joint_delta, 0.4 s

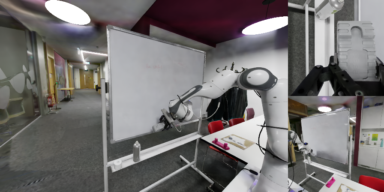R joints 10 14 17 -127 55 177 55, 621 245 236, 51 34 -79, 84 -2 54, 56. Camera -43 806 639, 86 -49 -14, -49 -87 4

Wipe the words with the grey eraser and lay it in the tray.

R505587480555483463502460
